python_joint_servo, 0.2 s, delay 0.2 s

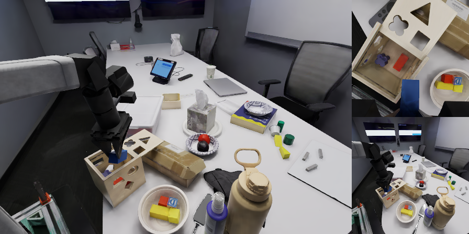R joints 13 89 83 -73 -5 -21, 266 60 218, 16 13 -98, 57 -82 -1, 26. Camera 135 -328 561, 60 60 -52, 69 -72 -4
arm.servo_j([0.225, 1.558, 1.453, -1.275, -0.090, -0.366])
arm.gripper.move(0.026)

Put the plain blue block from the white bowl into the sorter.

arm.servo_j([0.520, 1.485, 1.363, -1.078, 0.168, 0.414])
arm.gripper.move(0.018)
